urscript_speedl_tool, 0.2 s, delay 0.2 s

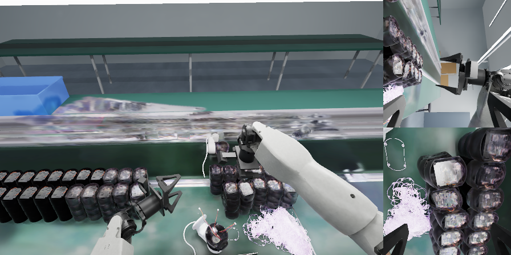R 194 584 494, 0 99 14, -3 -14 99, 89. L -52 561 406, 75 0 67, 1 -100 -1, 89. Base. Head 0 38. Camera 854, 0 60 80, 100 1 0

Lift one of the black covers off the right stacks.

speedl(in_tool([0.000, 0.000, 0.000, 0.00, 0.00, 0.00]), a=5) # right
rq_move(2) # right
speedl(in_tool([0.000, 0.000, 0.000, 0.00, 0.00, 0.00]), a=5) # left
rq_move(3) # left
set_base([0.035, 0.000, 0.00])
set_head([0.00, 0.00])
